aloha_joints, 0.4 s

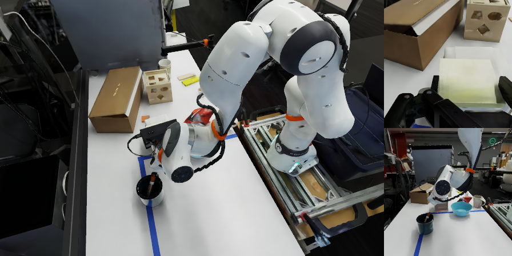R joints -1 23 -3 -130 -87 118 -29, 515 -228 168, 12 -90 -42, -99 -12 -2, 77. Camera 529 366 871, -18 -62 -76, -96 28 0
[-0.011, 0.393, -0.044, -2.275, -1.516, 2.053, -0.499, 0.87]

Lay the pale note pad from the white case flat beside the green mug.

[0.092, 0.308, 0.037, -2.411, -1.428, 1.936, -0.483, 0.42]
